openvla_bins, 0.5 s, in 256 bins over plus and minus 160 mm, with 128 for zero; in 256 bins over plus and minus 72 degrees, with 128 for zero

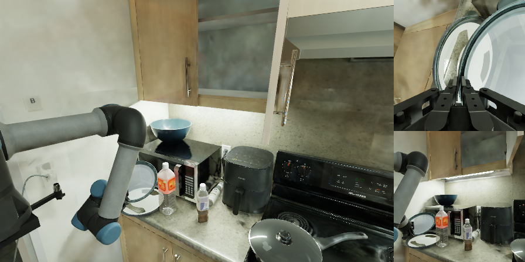R -369 373 1043, 6 49 87, 8 -87 49, 4. Camera 788, 0 -95 -30

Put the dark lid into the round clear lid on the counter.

131 144 139 96 126 133 0
